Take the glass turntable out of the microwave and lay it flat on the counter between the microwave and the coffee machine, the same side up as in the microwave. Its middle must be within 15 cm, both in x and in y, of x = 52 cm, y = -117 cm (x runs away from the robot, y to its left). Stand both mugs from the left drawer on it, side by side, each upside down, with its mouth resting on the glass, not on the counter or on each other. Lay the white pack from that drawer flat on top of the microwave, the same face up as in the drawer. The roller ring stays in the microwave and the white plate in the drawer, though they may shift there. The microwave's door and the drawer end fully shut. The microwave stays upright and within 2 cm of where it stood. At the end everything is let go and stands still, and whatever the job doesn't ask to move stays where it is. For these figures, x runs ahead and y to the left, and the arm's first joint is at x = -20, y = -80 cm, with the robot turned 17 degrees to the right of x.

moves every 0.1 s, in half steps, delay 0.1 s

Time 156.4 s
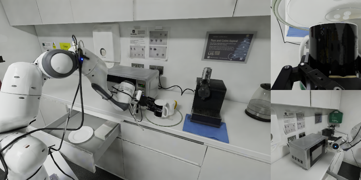C524 R545622443592538493508500600080e420530379

R496498497
R496498497
R496498497
R496498497
R496498497
R496498497
R495508493
R493518491
R491522490
R491526490
R495526493
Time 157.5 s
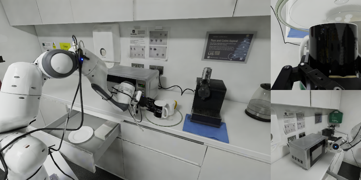C524 R544624441592538492508501600080e420530379

R497526495
R498522500
R500522502
R500522502
R502518502
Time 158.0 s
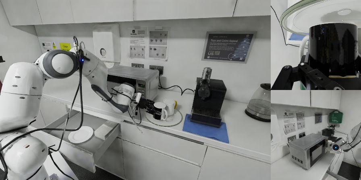C524 R543627441592539491509501600080e420530380

R502514502
R504510503
R503506505
R503504505
R503504505
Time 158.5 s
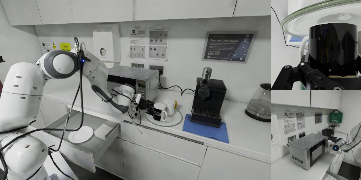C524 R543628440592539491509501600080e420531381

R504504503
R502504502
hold
hold
hold
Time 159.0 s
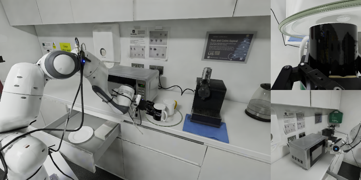C524 R543629441592538493508500600080e420531381

hold
R502500502
R502498502
R502498502498500500514
R502498502498500500507
R502498502498500500507
hold
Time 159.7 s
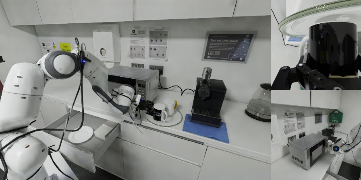C524 R543628441592538493508499600087e420531381

hold
R498504498
R498504498
R498506498
R498504498
R498504500
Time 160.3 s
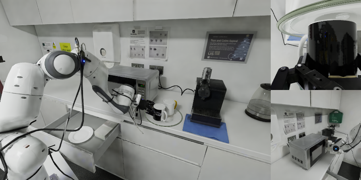C524 R543628441592538493507500600087e420531381

hold
R480494501
R461486502
R441476502
R423468499
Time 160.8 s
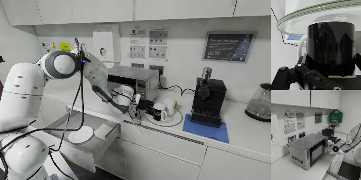C524 R541628443593536493507502600087e419530381

R407456496
R398448491503504505500
R401448485503504505500
R399454475499500508489
R396460466494496509489
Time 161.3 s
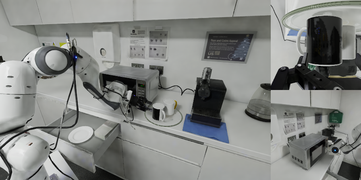C524 R527620446594535494506501600085e412525376

R395466460490496510491
R393470451486492512479
R389474449484490511478
R386476444480488513478
R407480448484490511487
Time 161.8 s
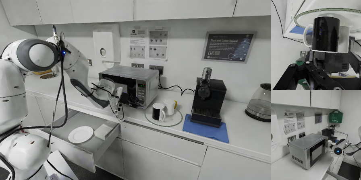C524 R511616443593537496500511599057e406518365

R405480447484490511475
R404482447482488511479
R396482446480488511482
R411484452484490509492
R408482454484488511480
